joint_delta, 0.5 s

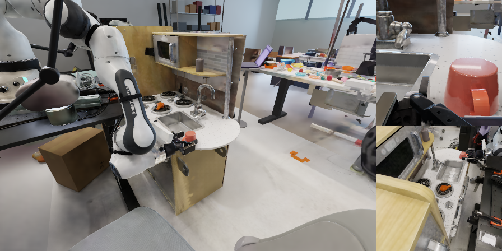R joints -36 93 -25 -75 136 84 25, 536 -408 21, 98 20 -5, 20 -98 0, 83. Camera 186 -949 447, 46 74 -49, 85 -53 0

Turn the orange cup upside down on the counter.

R517392495378470482496499
